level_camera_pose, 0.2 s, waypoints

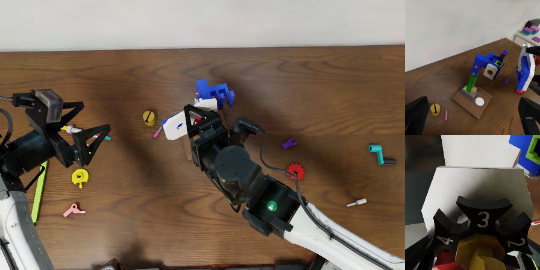R -21 587 269, -51 21 84, 7 98 -20, 72. L -211 539 253, 67 31 67, 74 -20 -65, 82. Camera 932, 0 93 38, 100 0 0
R495647317449521584507598480072 L447635313567531567574480435082

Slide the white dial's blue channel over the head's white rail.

R504631319458498591481598493032 L447635313567531567574480435083
